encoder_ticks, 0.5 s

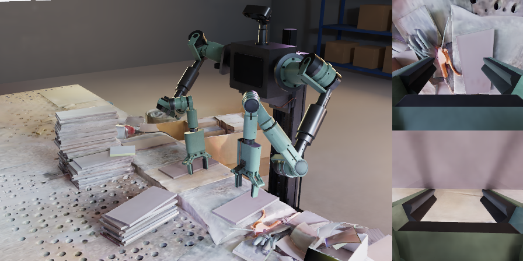R joints 143 -100 -122 -78 37 109 148, 321 12 55, -2 18 -98, -100 -8 0, 75. L joints 50 80 -87 -109 -35 142 -39, 409 445 170, 1 -1 -100, -1 -100 1, 75. Camera 1331 1474 908, -53 -78 -34, -83 56 0
3673,906,664,1158,2467,3287,3734,75,2614,2960,1058,803,1653,3661,1601,75

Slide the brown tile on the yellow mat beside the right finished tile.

3580,1011,747,1015,2468,3348,3691,75,2625,2923,1121,783,1610,3618,1572,75
